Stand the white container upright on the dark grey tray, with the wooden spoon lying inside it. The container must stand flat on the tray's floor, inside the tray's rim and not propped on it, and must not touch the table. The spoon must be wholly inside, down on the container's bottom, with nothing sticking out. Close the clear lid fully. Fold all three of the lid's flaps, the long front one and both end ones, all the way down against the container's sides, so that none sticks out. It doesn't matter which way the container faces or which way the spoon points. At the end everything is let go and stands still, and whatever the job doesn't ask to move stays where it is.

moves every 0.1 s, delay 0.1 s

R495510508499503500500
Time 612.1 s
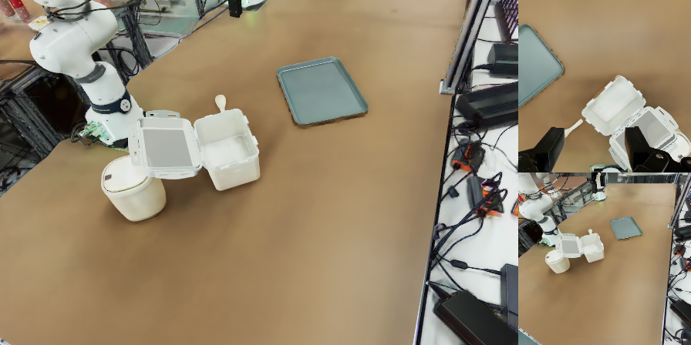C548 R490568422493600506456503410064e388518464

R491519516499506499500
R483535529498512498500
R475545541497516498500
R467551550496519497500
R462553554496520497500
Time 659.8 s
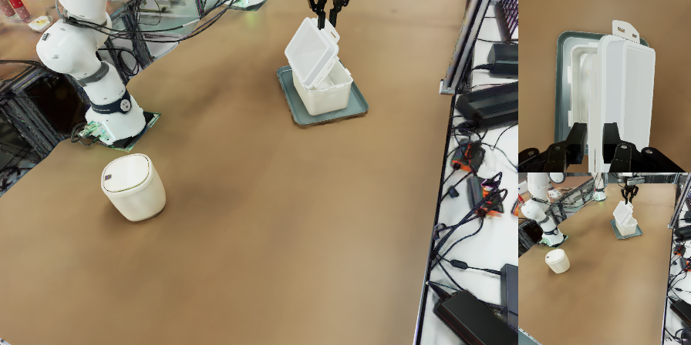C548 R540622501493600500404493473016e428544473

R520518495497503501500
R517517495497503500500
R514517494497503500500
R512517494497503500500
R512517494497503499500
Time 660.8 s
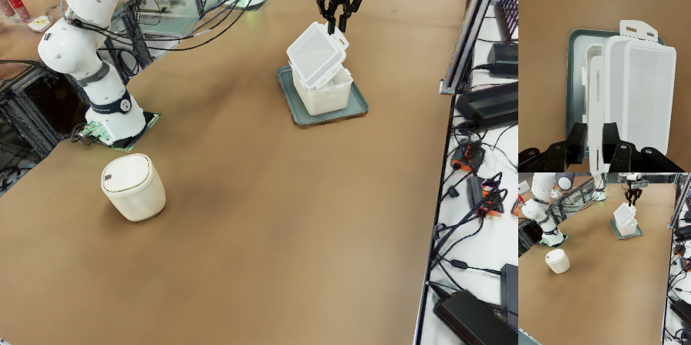C548 R547627503494600501404494474016e435553475

R508512493496502500500
R507511493496502500500
R506511493496502500500
R505511495497502500500
R503508496
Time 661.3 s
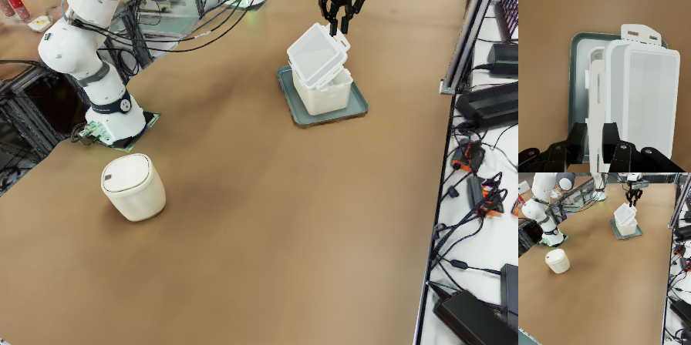C548 R549629502495600499403495474016e435554475

R501504498
hold
R498498499
R498497499
R498497499
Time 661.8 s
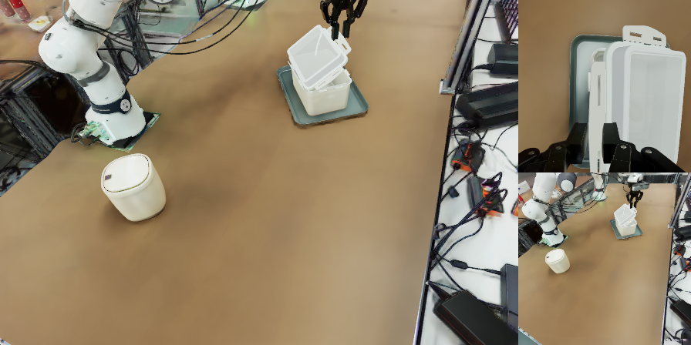C548 R550631501495600498403495476016e436556476

R497498500
R497498500
R497498500
R497498500
R497498500
R497499500
R498499500
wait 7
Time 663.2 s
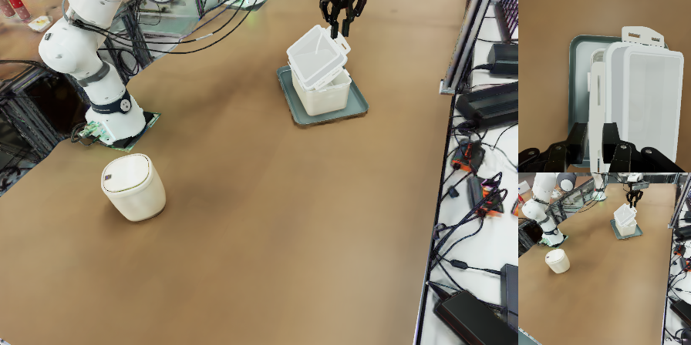C548 R550630501495600498403494476016e436556476

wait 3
R500491499
R499481499
R484482496500501502492
R469486494500501504492
R471492495500501504492
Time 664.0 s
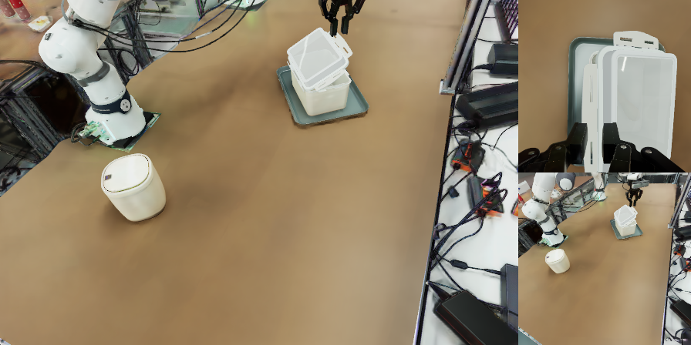C548 R548627500494600497403494476012e435553475

R462498496501502505492
R457501497501502505493
R466502501502501504493
R480513504502501502500
R495523508503501501500
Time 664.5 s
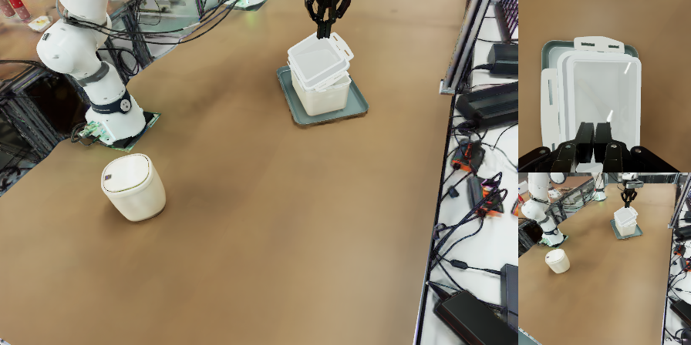C548 R536627496488599494404487477001e429544473

R507532512504501500500
R515535512504501500500
R517528511504501499499
R519526510503501499499
R520522510
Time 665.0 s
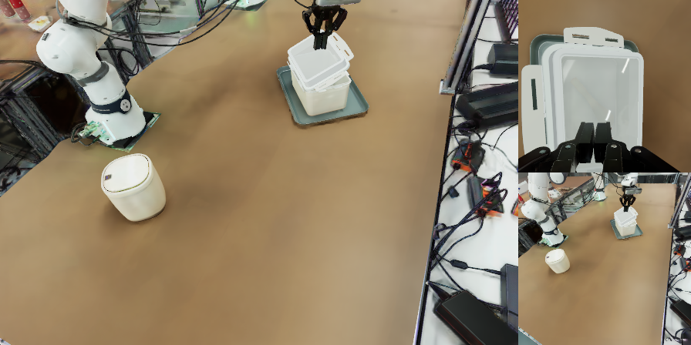C548 R535636497487599495404486477001e429545472

R520520510
R520521510
R520522510
R519523510
R519522510
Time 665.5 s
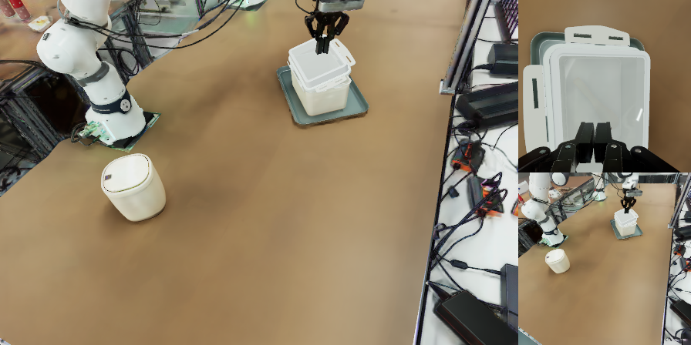C548 R536640497487599495404486477001e431547472

R518521509
R517520508
R516517508
R515513507
R514509507
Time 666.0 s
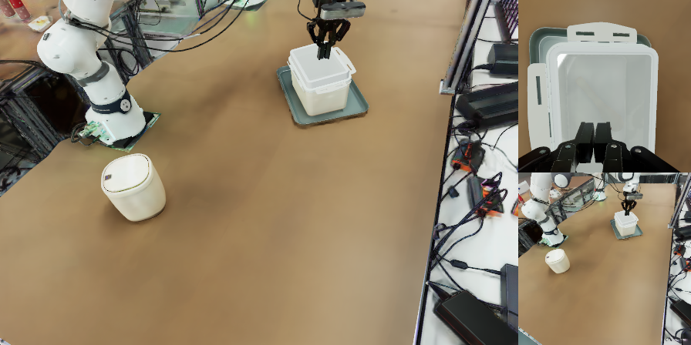C548 R537645498486599496404486477001e432550472

R515505506
R515504506
R515504505
R515504505
R514504505
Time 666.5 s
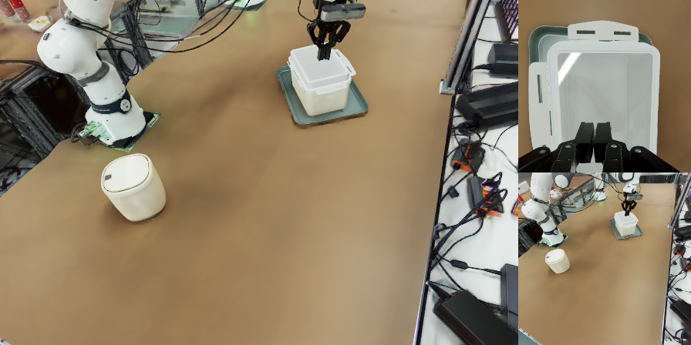C548 R538646499486599496404486477001e433551472

R511504504
R507504502
R504504501
R502504500
R501504500
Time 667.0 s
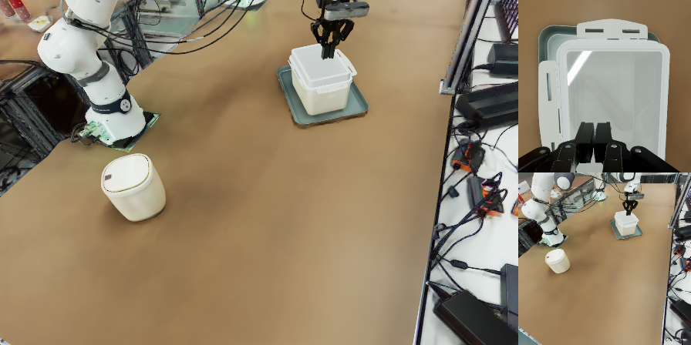C548 R541646500488599497403488477001e434553473

R500504500
R499504500
R499504499
R499504499
R499504499
R499504499
R499504499
R499504499
R498490501
R497475503
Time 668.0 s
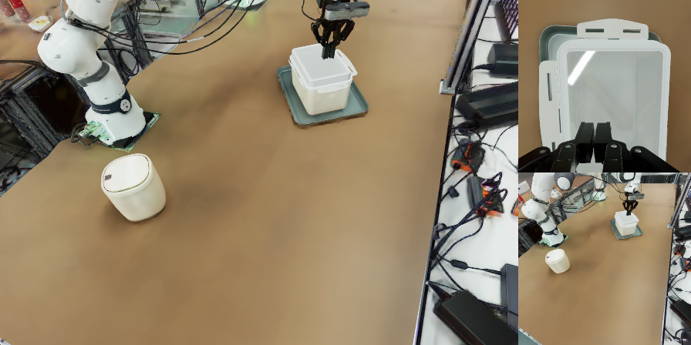C548 R541646500488599497403488477001e434553474

R492473516498500499499
R486473529496500496499
R480476537494500495499
R475480541492499493499
R471483539492499493499
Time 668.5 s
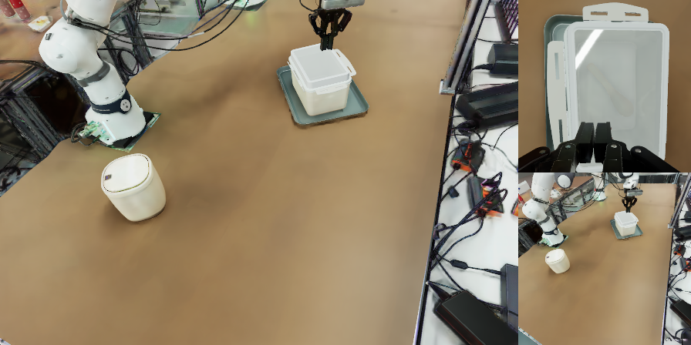C548 R540642509491599494403490478001e433551477

R469485536492499493499
R468487534491499493499
R470488530492499493499
R473489526492499493499
R477489519494500494499
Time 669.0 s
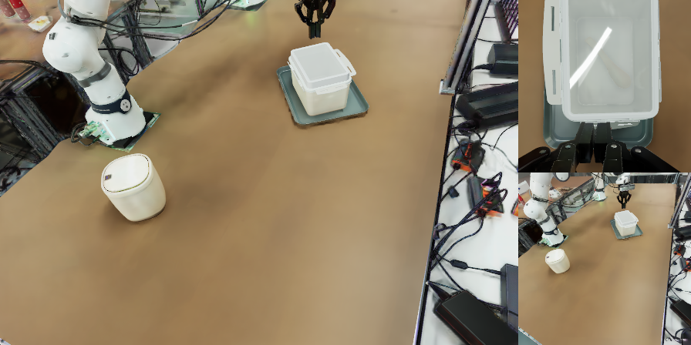C548 R532641527499599485403495478001e428545485

R483495508495500495499
R487499500497500496499
R491502494498500497499
R492502492
R493500492
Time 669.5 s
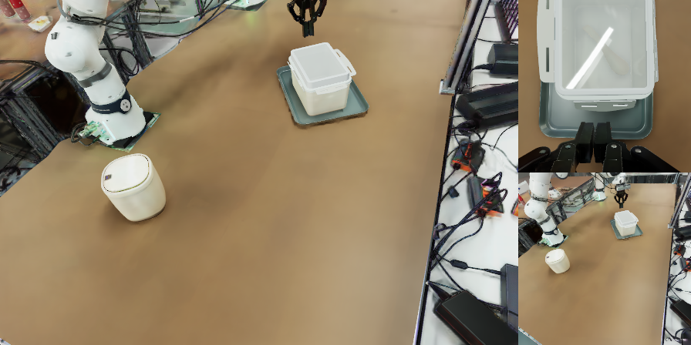C548 R528644533502598481403498478001e426543488

R493499494
R493499495
R494499496
R494498496498500498499
R495496495
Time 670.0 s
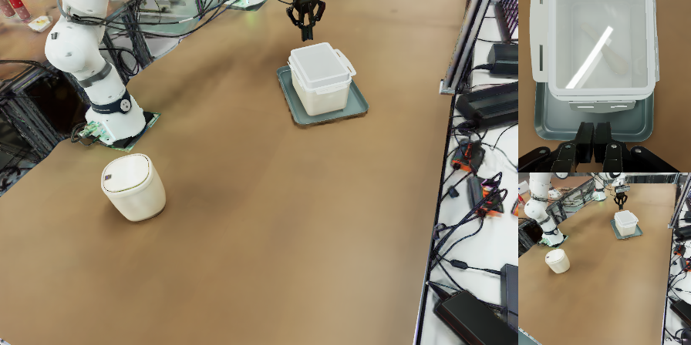C548 R528647533503598481403498478001e426543488

R496494495
R497493495
R497492495
R497492494
R496493495
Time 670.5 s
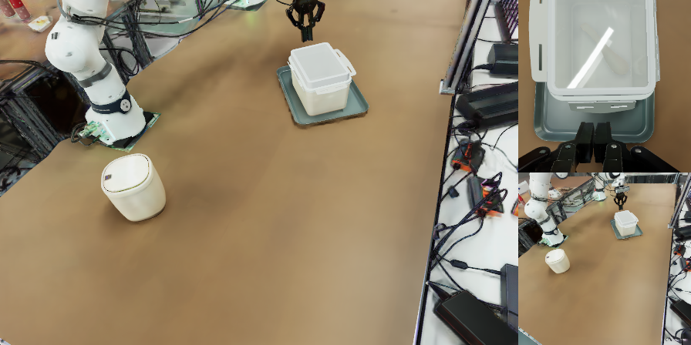C548 R527647533503598480403499478001e426543488

R496494496
R496496497
R498498499
hold
hold
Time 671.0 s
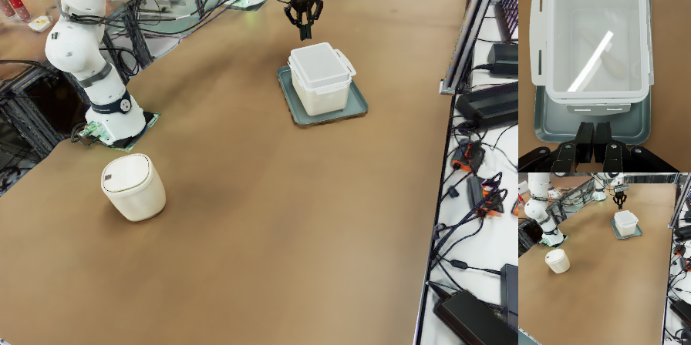C548 R526645532505598479403500478001e424540488

R501502500
R501502501
R501502502
R501501502
R501501502
R501501502
R501501502
R500513500
R500524498
R499524498
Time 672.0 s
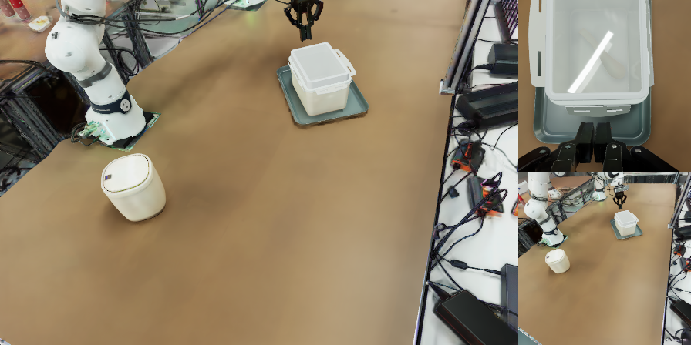C548 R526646531505598479403500478001e424541488

R500525495
R502522494
R503519493
R503517492
R503514492
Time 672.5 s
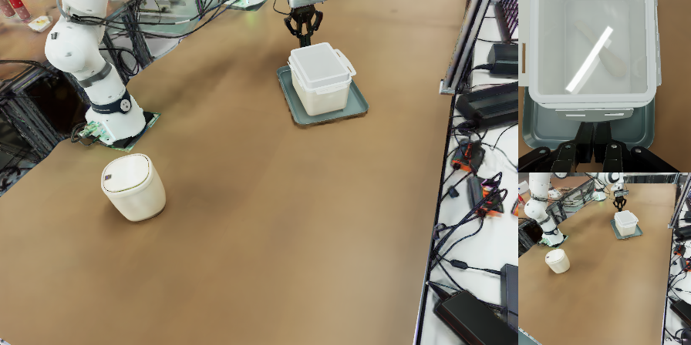C548 R526654530504598480403499477001e426542487

R503512492
R503511492
R503511492
R503511492
R503511492
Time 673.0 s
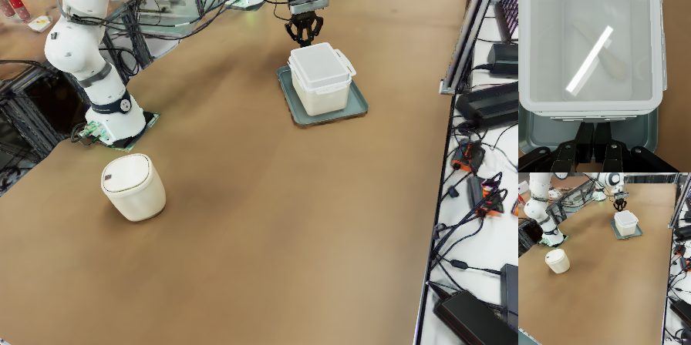C548 R526658529504598480403499478001e427543487

R504511492
R504510491
R503508493
R503506494
R502504496
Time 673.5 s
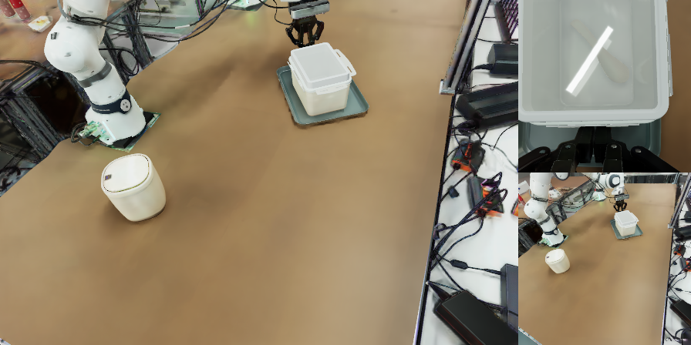C548 R526661527504598480402499478001e427544486

R502502496
R502502496
R502502496
R502502497
R502502497
R501501498
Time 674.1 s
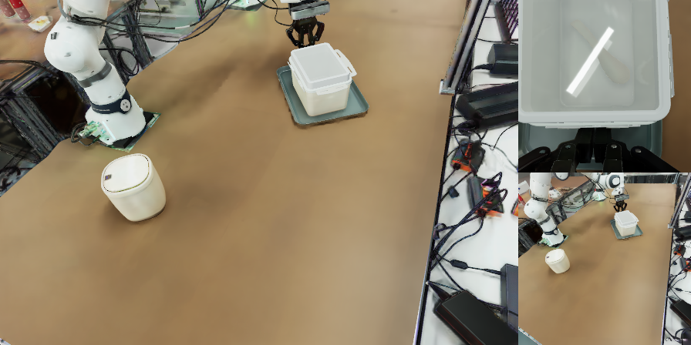C548 R527661526504598480403499478001e428544486

hold
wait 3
R499484508
R497468514
R497445516
R494425514
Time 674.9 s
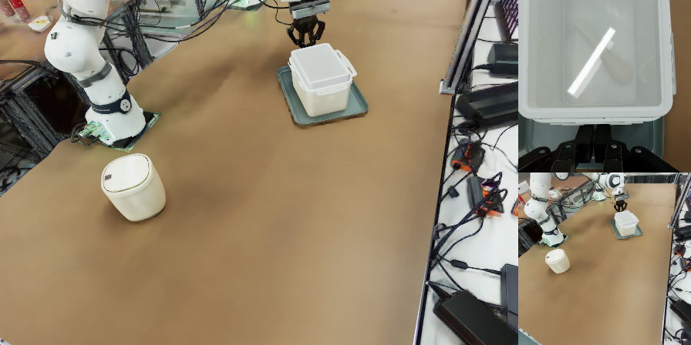C548 R528659527505598479403500477001e427544486

R496426493504501502499
R499435472508500504499
R501460456510499505499
R502480449511498506499
R500495451511498506499
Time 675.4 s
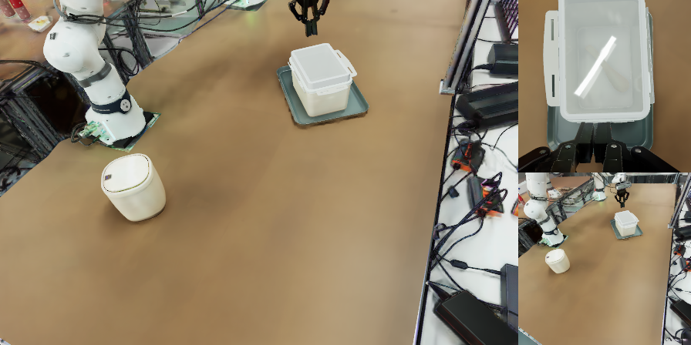C548 R531637520506598483402502480001e421537484

R496501470509497505499
R497500475510497504499
R497497476511497503499
R500495470512497503499
R499494475510497502499
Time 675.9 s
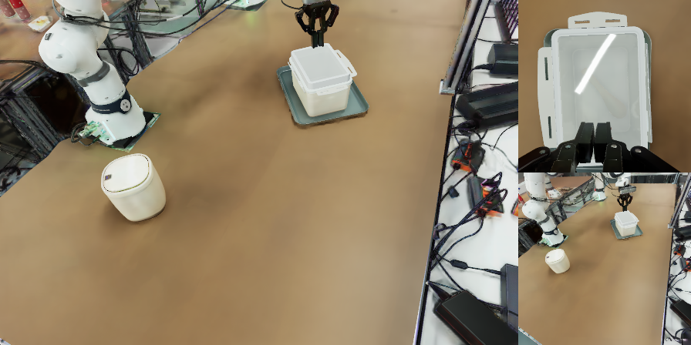C548 R534638504502600491402500480001e421536476

R500494472510497502499
R501494473511497502499
R502494470512497503499
R502494477510497502499
R505494474511497502499
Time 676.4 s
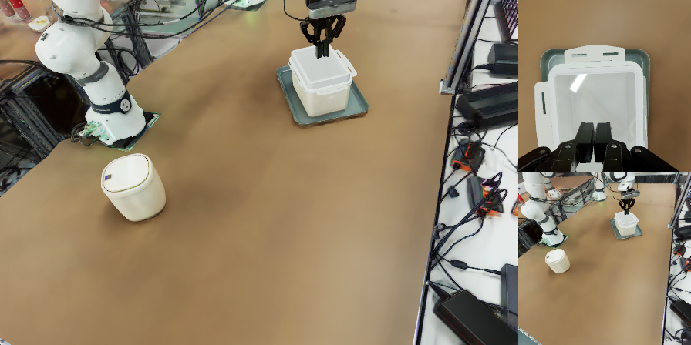C548 R536638488500600499402499480001e421536469

R507495474511497502499
R510495470513497503499
R509496477511497503499
R511498475512497503499
R512499476513497502499
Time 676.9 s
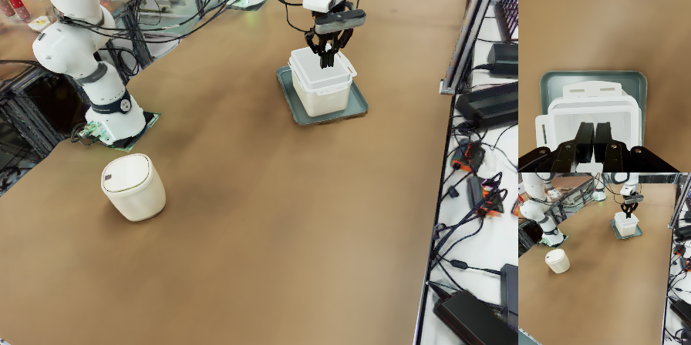C548 R538637474498600506402499481001e422538462

R512499476513497502499
R511499477512497502499
R509498488510497502499
R507503498509496501499
R506507506507496500499
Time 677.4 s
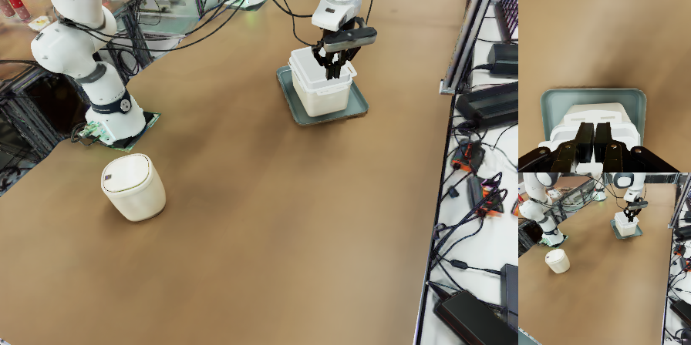C548 R540639462496599514402499481001e425543456

R504510509507496500499
R504509508506497500499
R505508507506497499499
R506506506506497499499
R506506506506497499499
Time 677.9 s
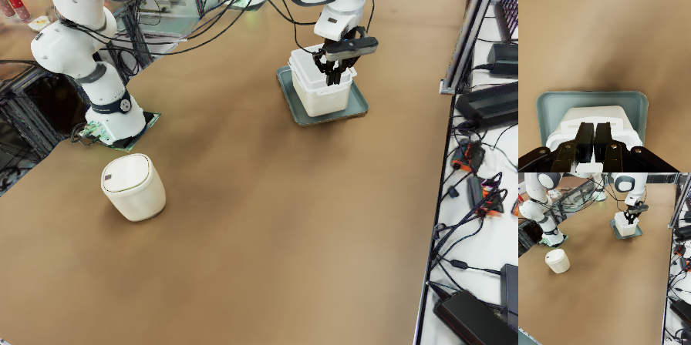C548 R540644461494599515402497480001e427546455

R505505506506497499499
R506504506506497499499
R506501506505497498499
R506499506505498498499
R506497507505498498499
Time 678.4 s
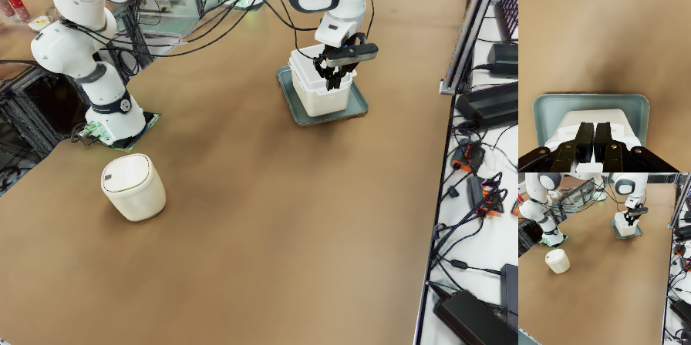C548 R540647461494599516402497480001e428547455

R504496507505498499499
R504496507505497499499
R504496507505497499499
R504497506504498499499
R503498504503499500499
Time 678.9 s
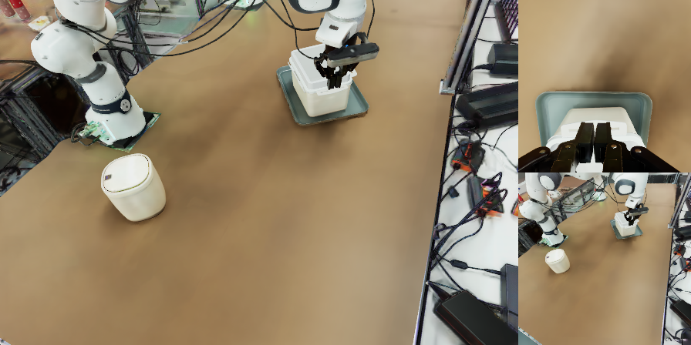C548 R541646462495598518402499479001e428547455

R501499502
hold
hold
hold
hold
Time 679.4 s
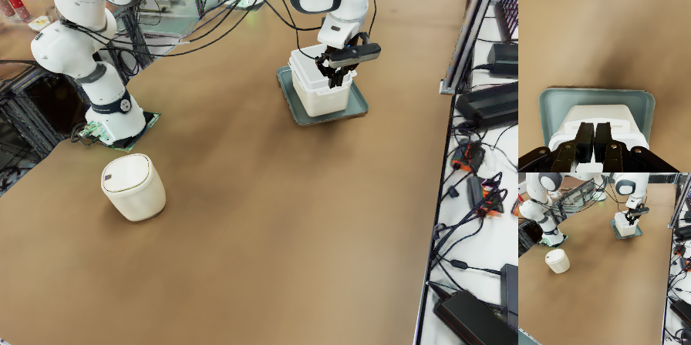C548 R542646463495598520402499478001e428548454

hold
hold
R500511500
R501522500
R501522500
R502524501
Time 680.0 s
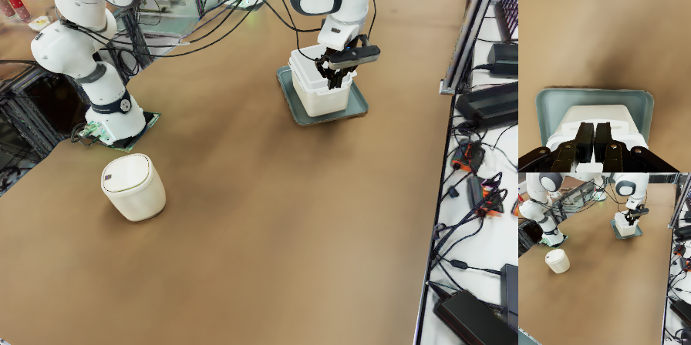C548 R541648463494598521402498478001e429549454

R502523501
R502520502
R501518503
R500515504
R499514504
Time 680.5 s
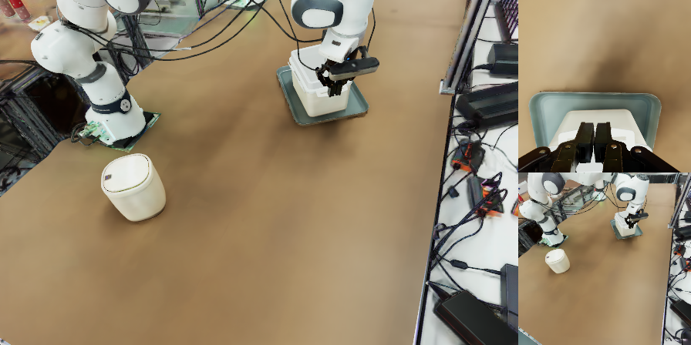C548 R542655464493597522402498478001e431552454

R498513504
R498512504
R497512503
R497512503
R497512503
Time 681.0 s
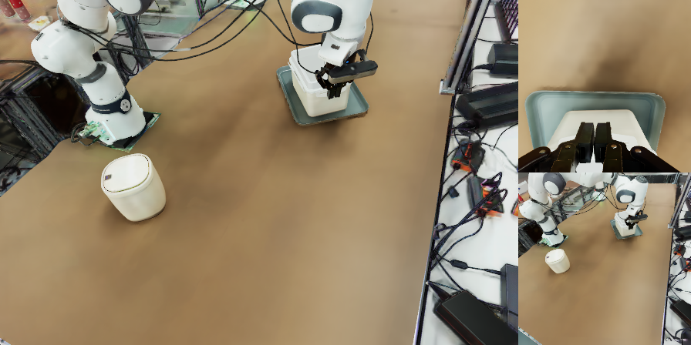C548 R542658466494597522403499478001e431553454

R498512504
R498509503
R498507501
R499505500
R499504499
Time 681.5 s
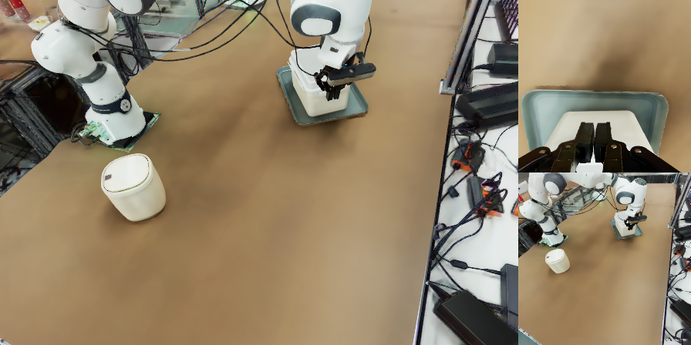C548 R541661467493597522403499477001e432553454

R499503499
R499503499
R498503499
R497501499
R497499498
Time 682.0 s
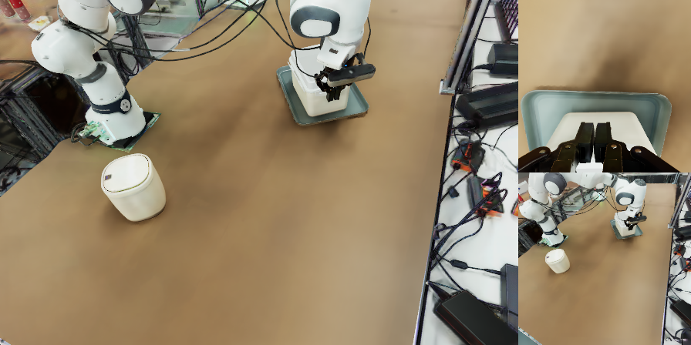C548 R542662468494597522403500477001e432553455

R497497497
R498496497
R498496497
R498497499
R498499499
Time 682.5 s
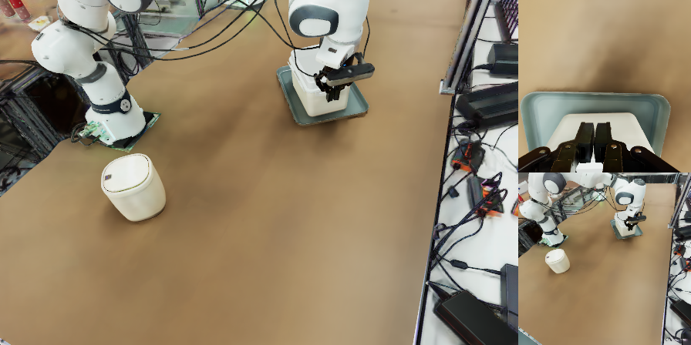C548 R541661467495598520402499478001e431552455

R499501500
hold
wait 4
R503485494
R504470487
R505448488
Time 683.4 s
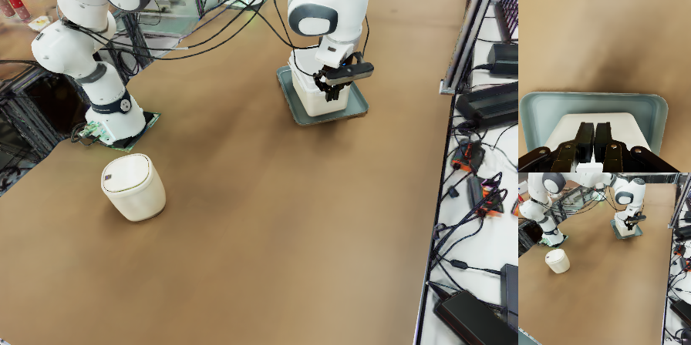C548 R541660466495598519402499478001e430551455

R506431492
R506440502500491499499
R507457511499483498499
R508479520499476498499
R510494524498472498499
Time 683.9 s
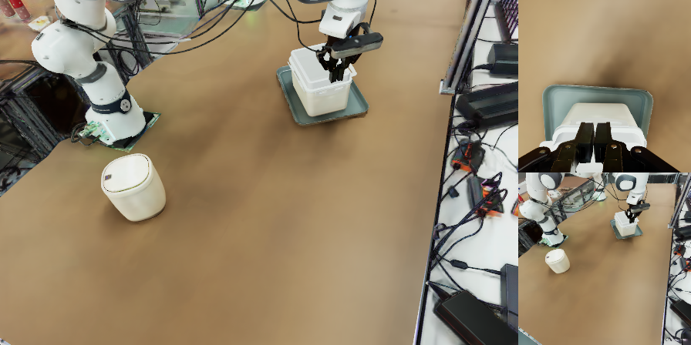C548 R543641464495599516404500471001e428547457

R512501526497471498499
R515503526497470498499
R516503525498470498499
R517503525498470498499
R517503524498470498499
